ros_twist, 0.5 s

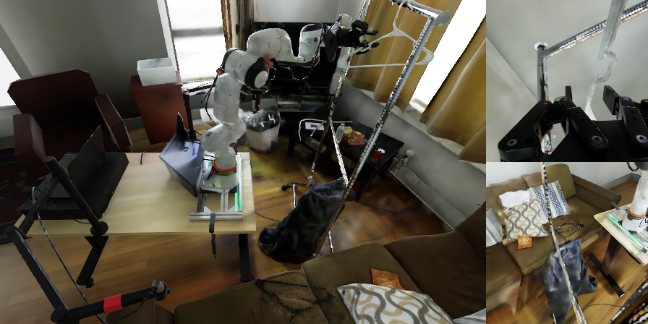R 612 56 1084, 44 -88 18, 44 4 -90, 42. Camera 67 -930 1342, 2 74 -67, 100 -3 0

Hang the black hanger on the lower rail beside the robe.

twist: {linear: {x: 0.001, y: 0.000, z: 0.001}, angular: {x: 0.00, y: 0.00, z: 0.00}}
gripper: {position: 0.042}
